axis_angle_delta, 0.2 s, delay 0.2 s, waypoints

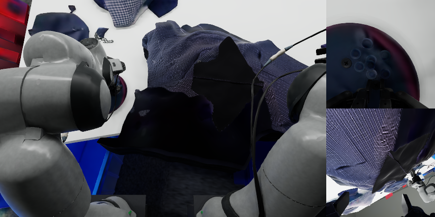R 503 -504 345, 24 74 -63, -76 55 36, 90. L 548 269 16, 1 0 -100, -41 -91 0, 18. Camera 67 7 877, 42 1 -91, 0 -100 -1

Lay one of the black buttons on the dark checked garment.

right position: 0.0 0.1 0.0; rotation: -0.50 -0.23 0.84 0.2
left position: -0.2 -0.2 0.8; rotation: -0.97 0.09 0.21 0.3; gripper: 1.0
